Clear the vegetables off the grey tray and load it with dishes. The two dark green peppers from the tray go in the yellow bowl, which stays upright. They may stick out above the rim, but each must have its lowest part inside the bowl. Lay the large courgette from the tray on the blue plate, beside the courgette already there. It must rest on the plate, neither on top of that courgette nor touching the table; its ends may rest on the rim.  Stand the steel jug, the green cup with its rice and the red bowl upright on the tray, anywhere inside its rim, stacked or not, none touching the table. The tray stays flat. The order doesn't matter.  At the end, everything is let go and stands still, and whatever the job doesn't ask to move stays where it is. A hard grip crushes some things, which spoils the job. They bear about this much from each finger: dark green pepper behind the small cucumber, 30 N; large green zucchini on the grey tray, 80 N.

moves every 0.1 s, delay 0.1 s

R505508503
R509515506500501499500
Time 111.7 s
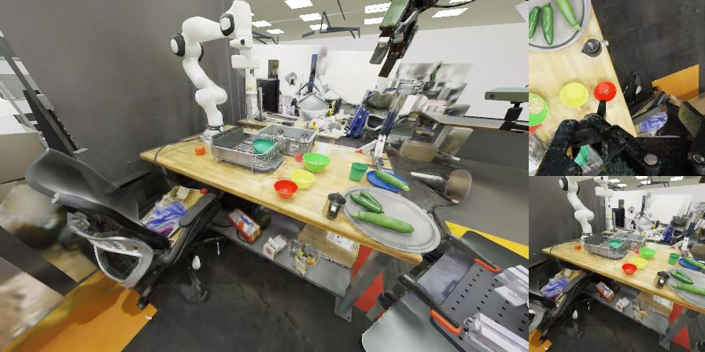C533 R565503356476597492430477433083e647430260

R520533512499503497460
R530548519499505496460
R541563526499507493462
R546572529498509492471
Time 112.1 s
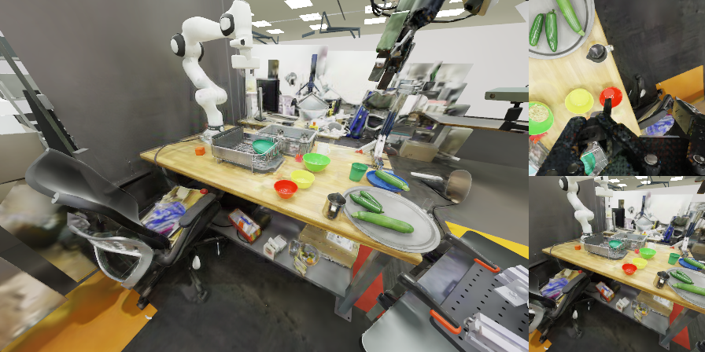C533 R569511359479597490427478436067e646430263

R548576530497510490480
R548576530496511489489
R548576531496512488500
R547575531495514488500
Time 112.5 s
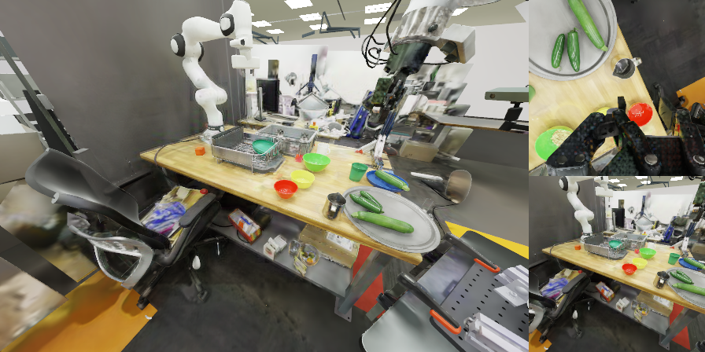C533 R583533367487598488418482445042e641430271

R547575531494515488500
R546575531494515488500
R546575533493515488500
R546574535493515488500
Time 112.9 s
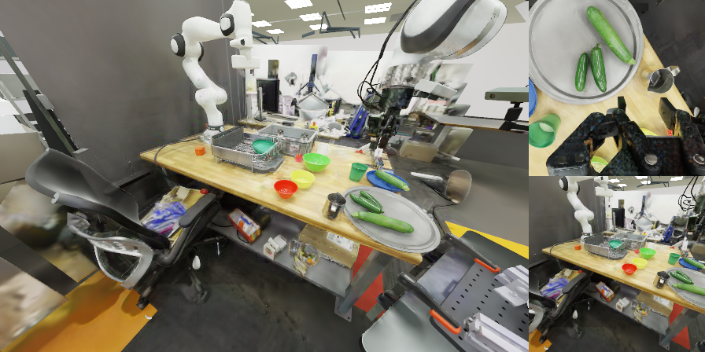C533 R597556374496598482410489458042e634432286

R545574538493514489500
R545574539493513489500
R542569537494511491500
R537563535495509492500
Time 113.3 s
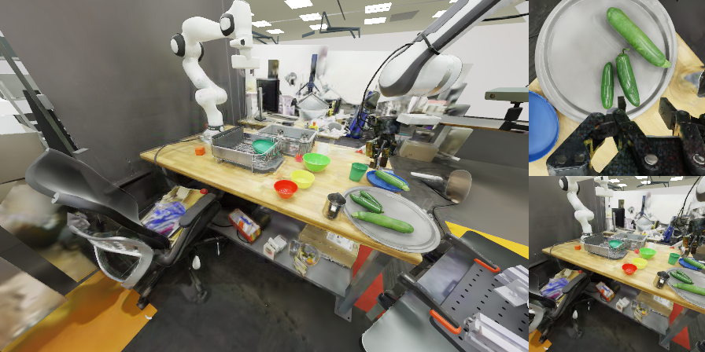C533 R611577381503596474404495471042e627440304

R528549529497506495500
R519536524499505497500
R510520518500503498500
R503509513
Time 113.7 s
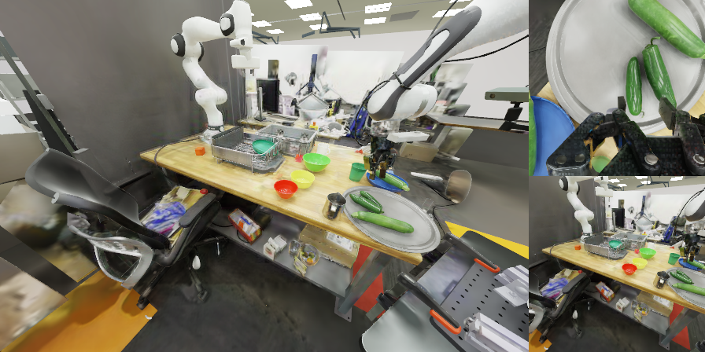C533 R620593387507595469403500476042e624449317

R500501510
R499499507
R500498505
R500499504
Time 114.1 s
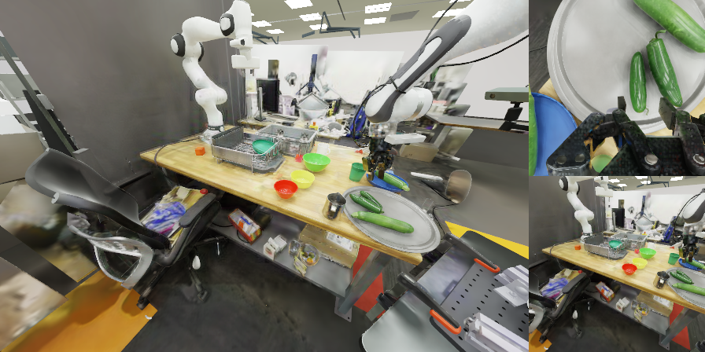C533 R621594389508595469403501476042e623451319

R500499503
R500500502
hold
hold
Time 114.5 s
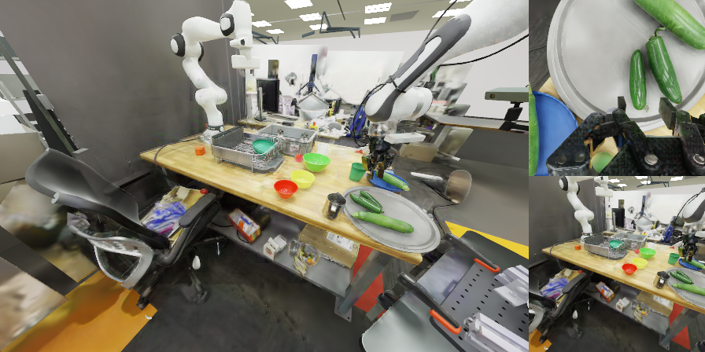C533 R620594390508595470403501478042e623451320

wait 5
R500507499
R499515498
R499530495
R498543493501498501500
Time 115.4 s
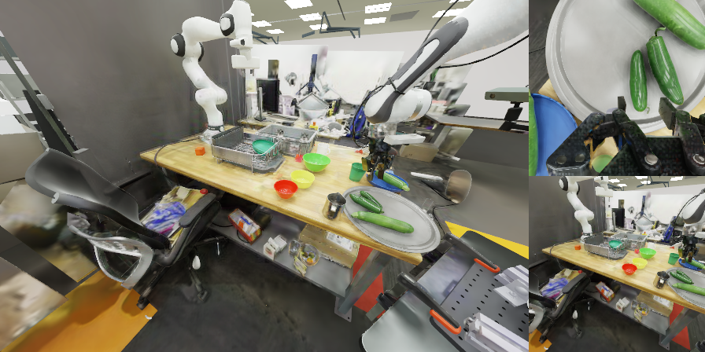C533 R621596389507595469402501479042e623452321

R498548491
R499548488
R501540488
R501532489
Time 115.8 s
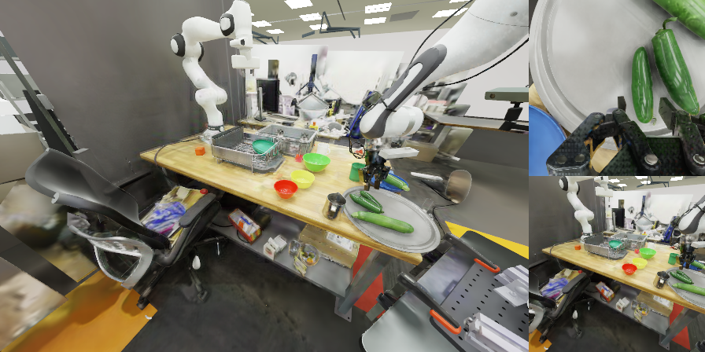C533 R621609387508595469402501479042e621458326

R501522491501498502500
R500515492501498502500
R500508494501497502500
R500505495501497502500
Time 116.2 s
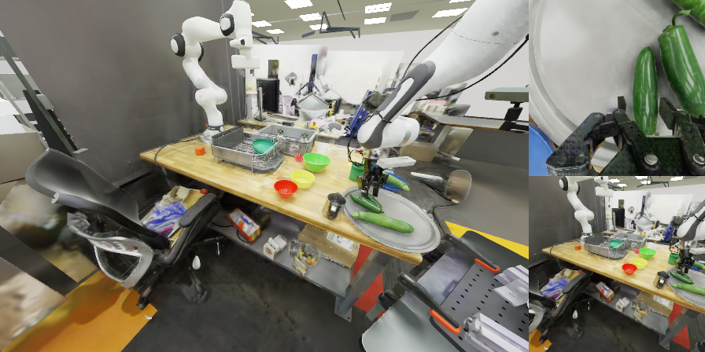C533 R621616385508595469402502479042e620462329

R499502496501497502500
R499500496501498502500
R499500496501498502483
R499500496501498502483
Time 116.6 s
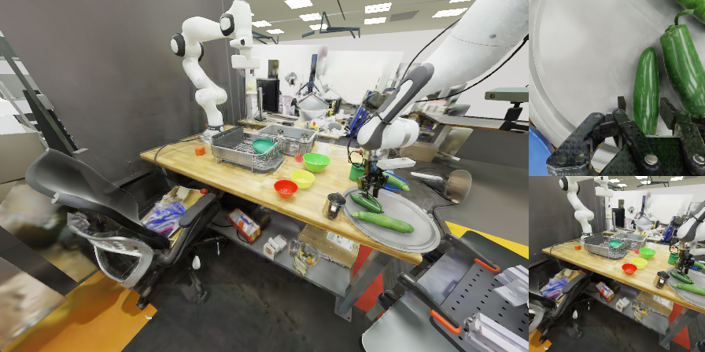C533 R621617385508595469402502479041e620463329

R499500496500498502485
R499499496500498501494
R499498496
R500498496
